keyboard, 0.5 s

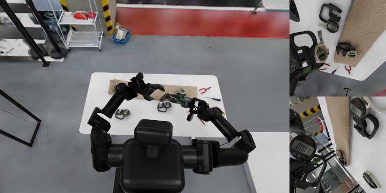R 202 1115 650, -77 33 54, -63 -51 -58, 56. L 132 1077 629, 72 70 7, 67 -71 23, 96. Camera 1304, 1 86 50, 100 -1 0

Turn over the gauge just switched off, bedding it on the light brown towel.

R> a10 r12 w13 i9 q6 l1 x41 L> a3 r9 w8 k4 q4 l1 x1
